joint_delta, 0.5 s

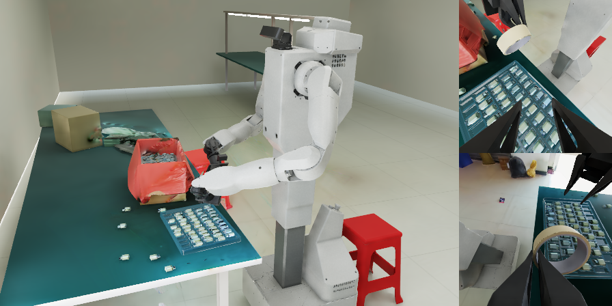R joints 1 -35 31 109 5 -15 62, 375 -24 133, -3 80 -60, 100 8 6, 9. L joints 43 47 -68 -82 18 -18 81, 471 146 136, -47 -60 -64, -78 63 -2, 49. Camera 962 1702 951, -32 -88 -34, -94 34 0

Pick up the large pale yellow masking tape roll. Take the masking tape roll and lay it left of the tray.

R542638463376310713502491 L356546584504766462371501
